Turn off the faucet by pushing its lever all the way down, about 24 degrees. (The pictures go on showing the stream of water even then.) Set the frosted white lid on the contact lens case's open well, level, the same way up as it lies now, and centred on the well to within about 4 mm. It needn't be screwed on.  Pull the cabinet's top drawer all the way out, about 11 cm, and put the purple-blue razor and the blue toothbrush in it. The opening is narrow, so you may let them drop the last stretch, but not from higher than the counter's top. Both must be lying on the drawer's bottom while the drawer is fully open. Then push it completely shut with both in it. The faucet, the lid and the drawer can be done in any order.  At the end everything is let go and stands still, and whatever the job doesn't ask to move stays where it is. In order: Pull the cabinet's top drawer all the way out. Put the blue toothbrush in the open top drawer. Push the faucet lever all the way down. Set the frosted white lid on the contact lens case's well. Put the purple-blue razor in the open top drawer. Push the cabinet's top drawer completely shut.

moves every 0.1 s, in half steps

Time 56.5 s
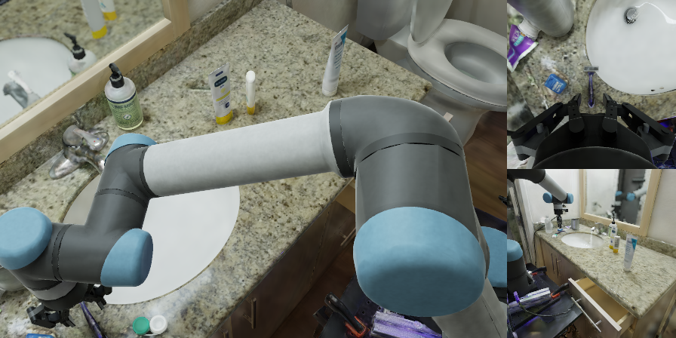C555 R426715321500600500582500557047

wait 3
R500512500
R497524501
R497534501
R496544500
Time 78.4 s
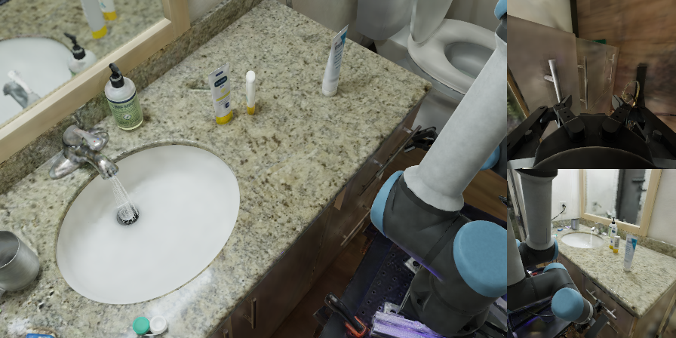C555 R605762436449584521564553444083

R470500526
R474500523
R477500520
R480500519
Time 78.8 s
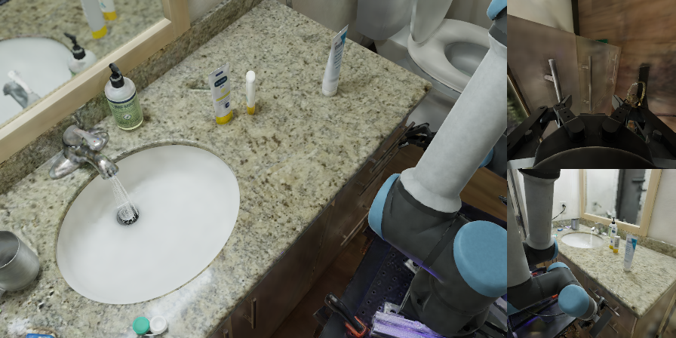C555 R601762439449584521564553444083

R483502518
R486502516
R490502513
R494500508
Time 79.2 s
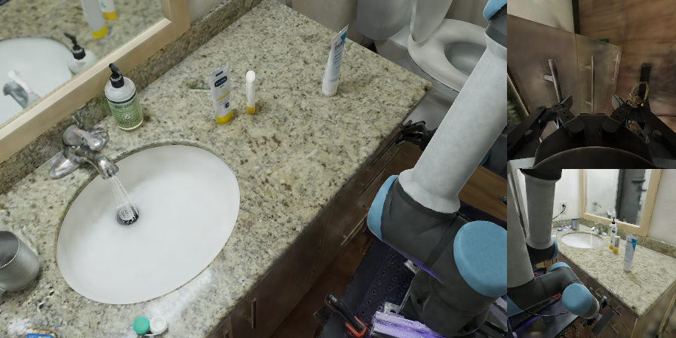C555 R599762440449584520564552444083

R495500506
R505496498
R516492490
R519492487
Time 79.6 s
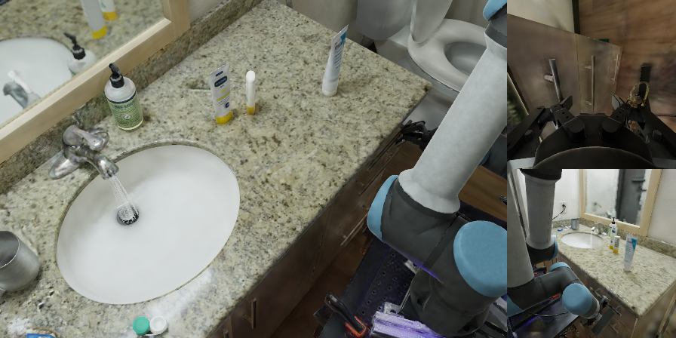C555 R599762440449584521564553444083

R541458468
R560424451
R579392435
R590372425
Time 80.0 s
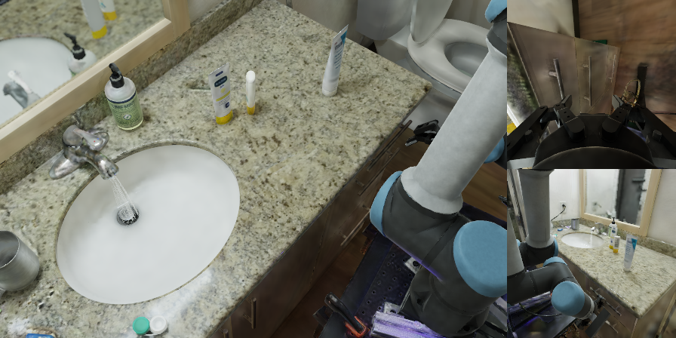C555 R606755435449584521564553444083

R571398438
R550428455
R530458474
R517478488
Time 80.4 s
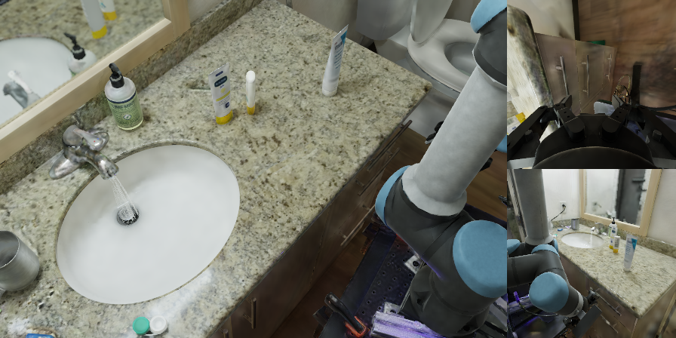C555 R613745429449584521564553444083

R509490495
R507494499
R504498500
hold
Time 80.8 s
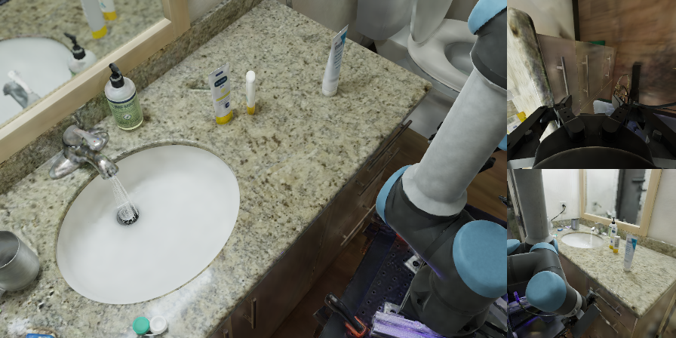C555 R614744428449584521564553444083

hold
hold
hold
hold
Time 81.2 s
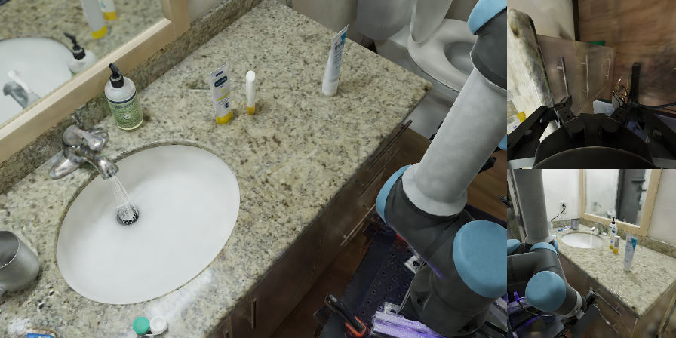C555 R614743428449584521564553445083

hold
hold
hold
hold
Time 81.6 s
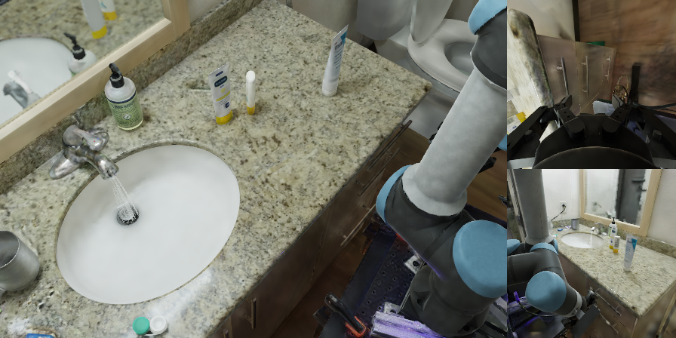C555 R614744429450584521564553445083

hold
hold
hold
hold
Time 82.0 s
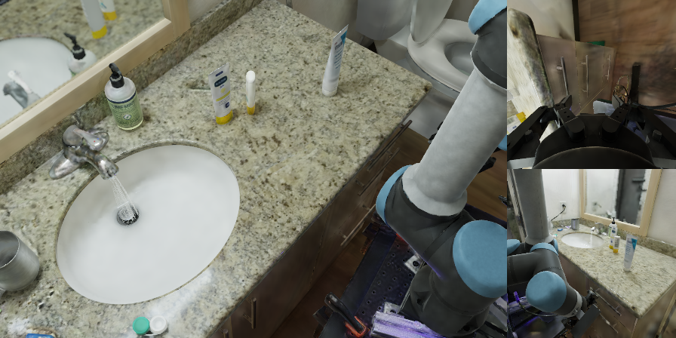C555 R614744428449584521564553445083

done
